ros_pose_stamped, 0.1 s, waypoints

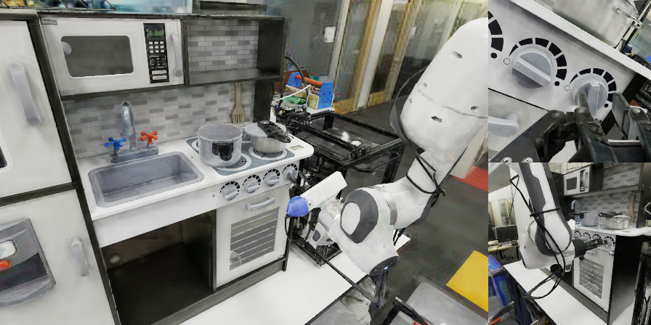R 551 -71 470, 95 -32 3, -29 -83 47, 30. Camera 115 531 916, 65 -58 -48, -65 -76 4
pose: {position: {x: 0.5509, y: -0.0710, z: 0.4703}, orientation: {x: 0.696, y: 0.059, z: 0.657, w: 0.285}}
gripper: {position: 0.0297}

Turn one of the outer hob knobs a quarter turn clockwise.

pose: {position: {x: 0.5640, y: -0.0721, z: 0.4667}, orientation: {x: 0.704, y: 0.060, z: 0.649, w: 0.281}}
gripper: {position: 0.0275}
